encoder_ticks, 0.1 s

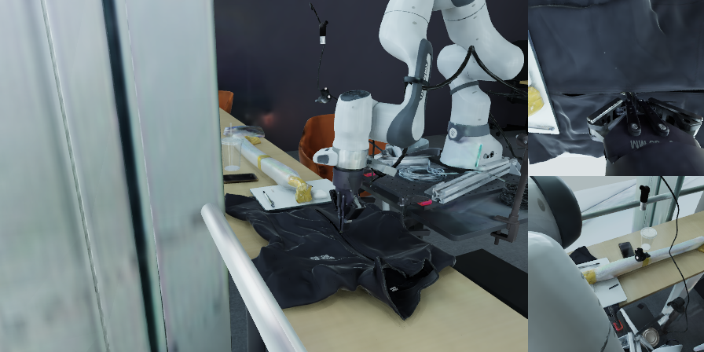R joints 14 37 3 -118 -6 157 21, 551 179 48, 0 2 -100, -1 100 2, 8. Camera 1060 985 534, -31 -88 -35, -94 33 0
2207,2469,2083,702,1976,3836,2287,8

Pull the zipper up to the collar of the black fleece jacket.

2268,2507,2075,765,1972,3805,2347,0
